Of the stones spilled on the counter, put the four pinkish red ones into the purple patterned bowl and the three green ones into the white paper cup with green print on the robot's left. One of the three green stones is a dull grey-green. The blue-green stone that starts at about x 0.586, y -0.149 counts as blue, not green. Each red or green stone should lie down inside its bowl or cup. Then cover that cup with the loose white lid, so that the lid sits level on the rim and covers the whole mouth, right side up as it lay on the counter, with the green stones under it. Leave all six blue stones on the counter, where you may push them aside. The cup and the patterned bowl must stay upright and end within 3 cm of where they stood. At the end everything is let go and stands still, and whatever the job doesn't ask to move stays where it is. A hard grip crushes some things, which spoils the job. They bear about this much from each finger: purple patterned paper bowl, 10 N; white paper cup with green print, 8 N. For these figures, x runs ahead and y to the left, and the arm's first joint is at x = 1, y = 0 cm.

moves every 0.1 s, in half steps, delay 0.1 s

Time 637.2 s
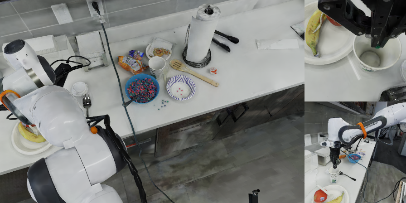C563 R391727367500600500483500401008e460630275

R491576506
R490572507
R490558507
R490546507
R491532506
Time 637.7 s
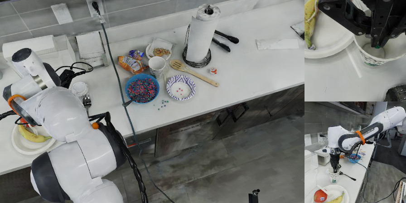C563 R391738367501600499483499401008e459633278

R489520504
R489514504503500502514
R489512504503500502509
R491512506502500504509
R491510506
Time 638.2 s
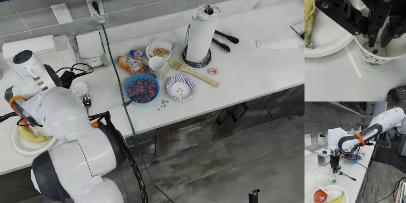C563 R391740367502600499484499401017e459634279

R494510505
R495508504
R497506500
hold
hold
